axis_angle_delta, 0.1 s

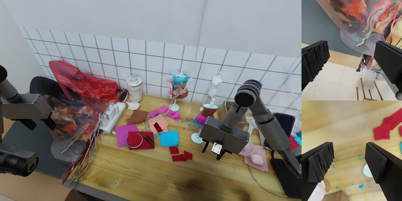R 419 -259 76, -5 4 -100, 52 85 1, 51. L 482 440 170, 8 0 -100, 1 -100 0, 72. Base. Camera 128 2 648, 73 0 -69, 0 -100 1

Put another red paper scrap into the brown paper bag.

right position: 1.9 6.5 -2.3; rotation: 0.07 -0.03 1.00 13.6; gripper: 4.9
base: 0.0 0.0 0.0
